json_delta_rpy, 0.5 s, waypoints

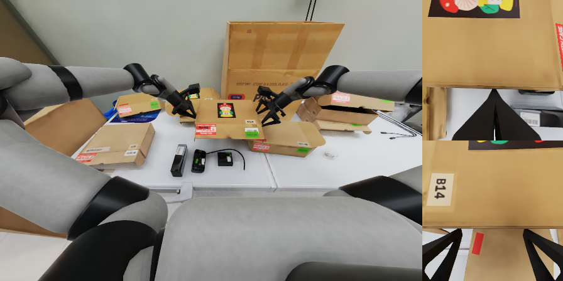R 508 -157 170, 0 61 -79, 100 -3 -2, 89. L 516 137 178, 1 -62 -79, -100 0 -1, 0. Base. Camera 63 60 488, 70 0 -72, 0 -100 0

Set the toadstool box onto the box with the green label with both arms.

{"right": {"position": {"x": -1.1, "y": 0.2, "z": 0.0}, "rotation": {"roll": 0.1, "pitch": 0.1, "yaw": 0.0}, "grip": 1.00}, "left": {"position": {"x": -0.7, "y": 0.2, "z": 0.2}, "rotation": {"roll": -0.1, "pitch": 0.2, "yaw": -0.1}}, "base": {"forward": 0.3, "left": -25.1, "turn_left": 0.0}}
